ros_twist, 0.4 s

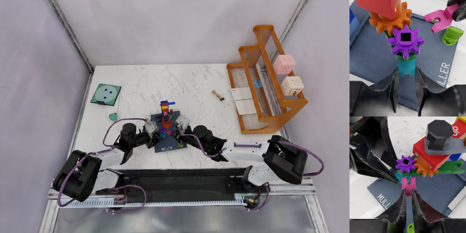R 217 41 127, 54 79 -28, 83 -56 1, 7. L 234 108 59, 46 -82 -35, -87 -50 3, 20. Camera -167 28 953, 50 0 -87, -1 -100 -1

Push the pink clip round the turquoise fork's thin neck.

right_twist: {linear: {x: 0.001, y: 0.000, z: 0.001}, angular: {x: 0.00, y: 0.00, z: 0.00}}
right_gripper: {position: 0.000}
left_twist: {linear: {x: 0.004, y: -0.002, z: 0.029}, angular: {x: 0.00, y: 0.00, z: 0.00}}
left_gripper: {position: 0.000}
